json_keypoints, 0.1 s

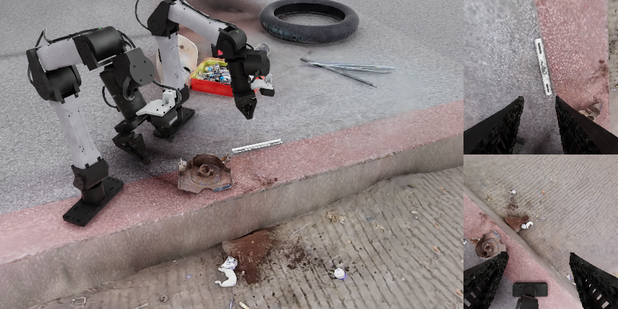R 279 -281 312, 48 -1 -88, -2 -100 0, 94. L 290 222 131, 19 9 -98, 52 -86 2, 50. Camera 754 -940 881, -33 73 -59, 91 41 0
{"right": {"points": [222.0, -279.8, 418.0, 280.3, -224.5, 312.2, 277.9, -338.5, 312.7]}, "left": {"points": [267.5, 210.8, 248.4, 308.5, 191.7, 132.0, 272.4, 251.4, 130.3]}}

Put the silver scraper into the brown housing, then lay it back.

{"left": {"points": [281.0, 199.6, 209.6, 319.3, 190.0, 91.8, 277.2, 238.5, 91.7]}}
